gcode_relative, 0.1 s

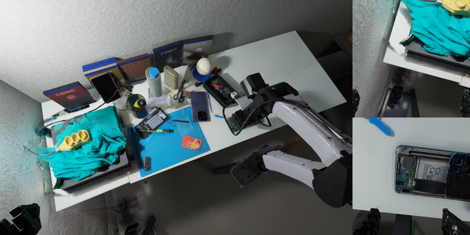R 174 -355 82, 1 1 -100, -14 -99 -1, 59. L 276 359 308, 46 0 -89, 3 -100 1, 94. Camera 147 -1 768, 27 -19 -94, -56 -83 1

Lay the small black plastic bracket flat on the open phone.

T1 G91 G1 X2.8 Y12.8 Z-0.4 A0.0 B0.1 C-0.6 S59.9
